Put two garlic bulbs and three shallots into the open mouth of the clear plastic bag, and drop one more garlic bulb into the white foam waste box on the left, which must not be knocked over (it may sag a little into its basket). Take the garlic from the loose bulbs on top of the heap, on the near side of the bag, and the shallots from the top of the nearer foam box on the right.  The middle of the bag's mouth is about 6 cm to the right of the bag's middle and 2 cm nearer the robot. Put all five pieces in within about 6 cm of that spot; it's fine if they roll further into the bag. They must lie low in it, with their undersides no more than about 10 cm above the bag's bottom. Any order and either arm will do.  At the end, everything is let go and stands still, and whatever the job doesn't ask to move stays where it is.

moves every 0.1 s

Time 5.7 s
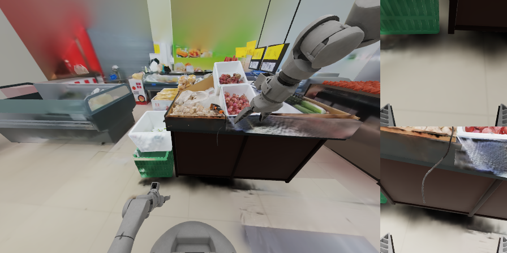C533 R572568365500587550600496506119e625495263 L447717344500587549600500500119e436610228 E500533

R499485500502504505500e502498490
R499490500501502503500e501499494
R499495500e500500498
hold
hold
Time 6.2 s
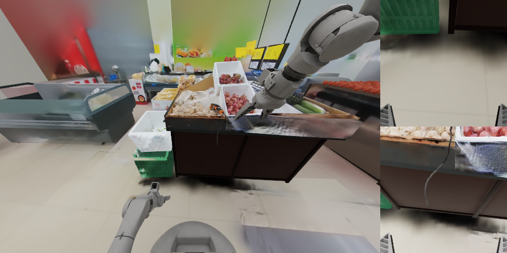C533 R571565365498586551600500503119e626494260 L447717344500587549600500500119e436610229 E500533

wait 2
L502494509501501500500e498500504
L509476532505503502500e492500515
L521451561511507504500e484499530
L529427581515511506500e476496544
L535410587517514508500e471491555
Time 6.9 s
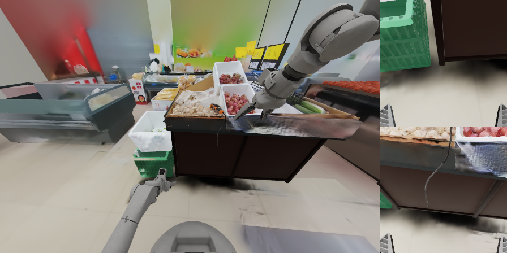C533 R571565365498586551600500503119e626494260 L459696368503579561599506488119e429608241 E500533

L540400581518516511500e467484563
L542399565517517514500e464475566
L535409545515518517500e463467565
L521424527513518520500e463459559
L505440512510516522500e463453552
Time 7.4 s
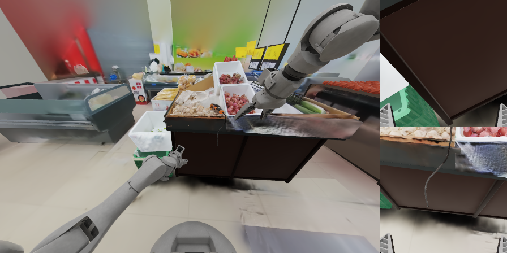C533 R571565365498586551600500503119e626494260 L481655388508564576585535461119e413595270 E500533

L487455501508513524500e466450544
L472467496507510524500e469451534
L463476494505507522500e473454524
L460481494503505519500e478460516
L465485496502503514500e483469510
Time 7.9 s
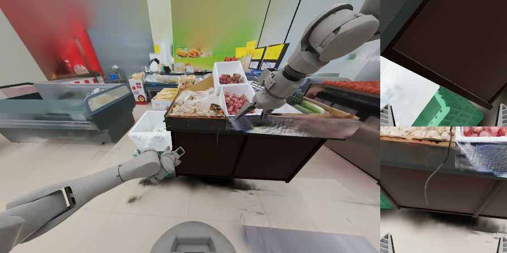C533 R571565365498586551600500503119e626494260 L471645382499561579562563453119e401575284 E500533

L476490498501501509500e489481505
L488494501501500504500e495491502
L496497501
hold
hold
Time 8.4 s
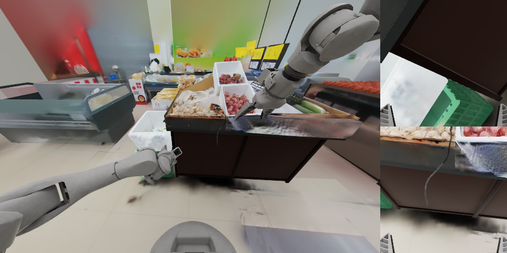C533 R571565365498586551600500503119e626494260 L465643382495560580556568453119e398570285 E500533

hold
L502499501e499498501
L506497501500501499500e500495504
L513494503500502497500e500492507
L519490504499503496500e500488510
L525486504498504495500e501484514
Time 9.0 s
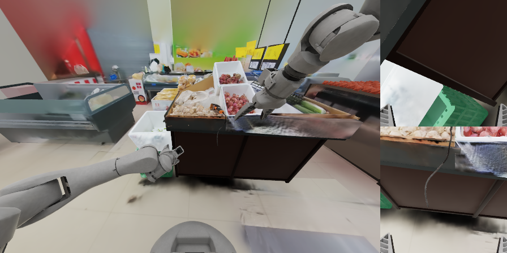C533 R571565365498586551600500503119e626494260 L471641382500561579557565450119e399566289 E500533

L529481505498505495500e502479516
L531478505498505494500e502474518
L532474504498505494500e502470519
L531471503498505494500e502465519
L528468502498504494500e502461518
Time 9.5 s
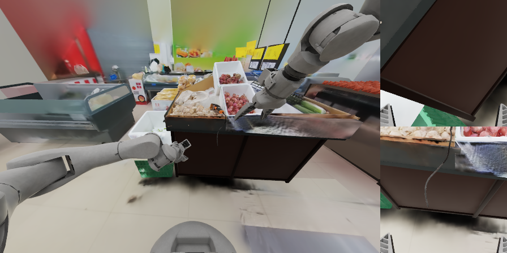C533 R571565365498586551600500503119e626494260 L487633380513566574558555440119e400553297 E500533

L524466501497503494500e501457516
L520464501497503495500e502453514
L516463499497502495500e502450511
L511462497496500495500e502447507
L505461497496498496500e502446503
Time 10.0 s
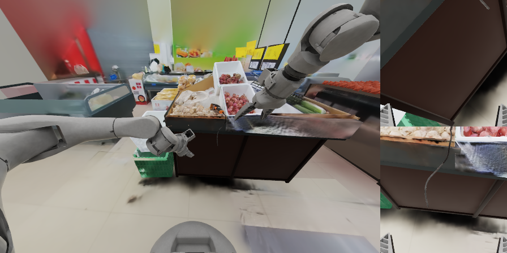C533 R571565365498586551600500503119e626494260 L495621375521573565560543433119e401530303 E500533

L500459497496496496500e503445499
L496459497496494496500e502445494
L491457498496492496500e502445489
L487457498496490496500e502446484
L484456499497489496500e501448480
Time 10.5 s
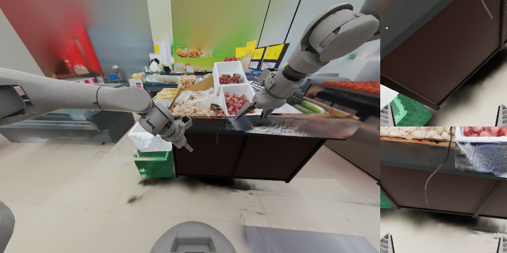C533 R571565365498586551600500503119e626494260 L490606368517580558572530437119e402504298 E500533

L483456499498488496500e501451476
L483456498498486495500e500455473
L482456498499485494500e500459470
L481457499499485494500e499462467
L482458498500485493500e499466466
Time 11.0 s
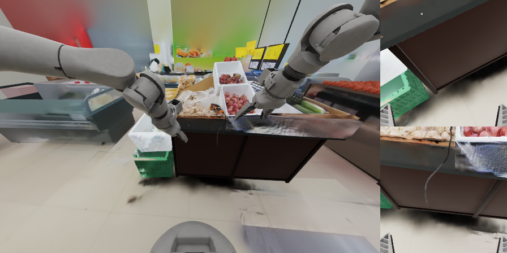C533 R571565365498586551600500503119e626494260 L480589364510583555588519456119e402484285 E500533

L484460498500485493500e498471466
L487462497500486493500e499476467
L486466498501487493500e498480469
L487469499502488493500e498483470
L491472498501489493500e499486473
